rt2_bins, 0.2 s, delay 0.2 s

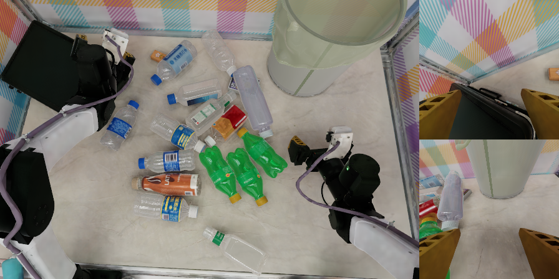R 388 -272 73, 88 20 -43, 17 -98 -11, 93. L 602 301 132, 91 27 -33, 2 -81 -59, 92. Camera 157 -6 753, 30 1 -95, 5 -100 0

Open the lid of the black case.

0 128 128 128 128 128 128 0 122 130 137 126 122 123 0
